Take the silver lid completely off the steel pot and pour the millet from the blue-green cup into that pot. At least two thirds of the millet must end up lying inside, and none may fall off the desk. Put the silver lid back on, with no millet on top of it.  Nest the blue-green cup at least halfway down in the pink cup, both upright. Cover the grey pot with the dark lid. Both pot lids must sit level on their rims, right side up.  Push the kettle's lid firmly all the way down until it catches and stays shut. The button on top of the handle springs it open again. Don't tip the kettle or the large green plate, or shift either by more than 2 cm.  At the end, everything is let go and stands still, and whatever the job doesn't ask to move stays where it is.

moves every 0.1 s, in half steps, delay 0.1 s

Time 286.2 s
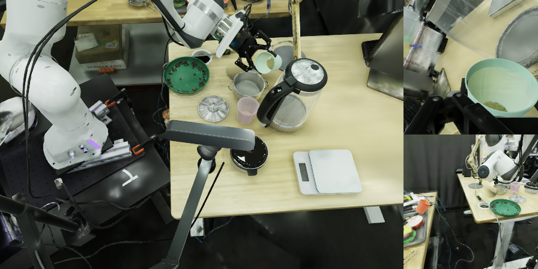C563 R563680408579531447449581470073e440576398

R495494497
R495496497
R495496497
R495496497
R495496497
R495496497
R495498497
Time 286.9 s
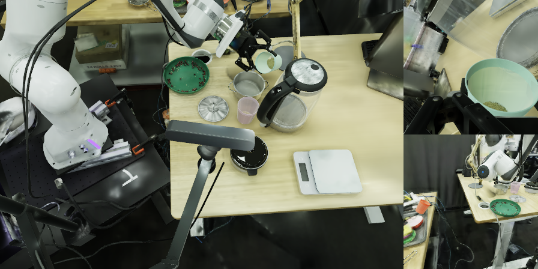C563 R563679408580530447450581470073e440576398

R495498497
R495498497
R495498497504502497490
R493500497507504495490
R493502495518508487490
R491504493530512481490
R491504491539516476490
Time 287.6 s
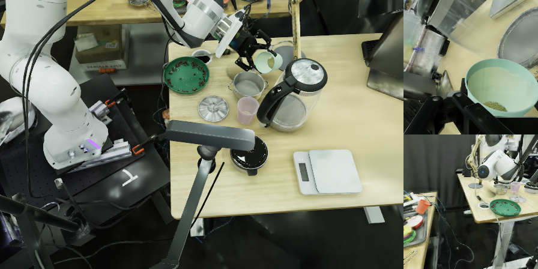C563 R563679407579529447452584474073e440576398

R490504489542516471490
R490504489544518471490
R488504490546516469490
R488504488546516469490
